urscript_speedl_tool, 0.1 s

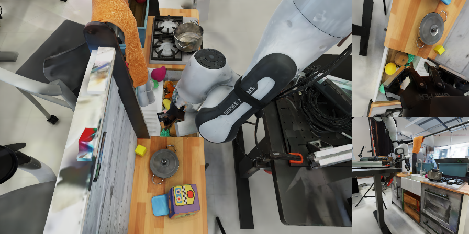R -7 713 331, -26 97 -4, -91 -25 -34, 43. Camera 786, 1 89 46, 100 -1 0

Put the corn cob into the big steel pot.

speedl(in_tool([-0.103, -0.066, 0.020, -0.12, -0.06, 0.01]), a=5)
rq_move(134)
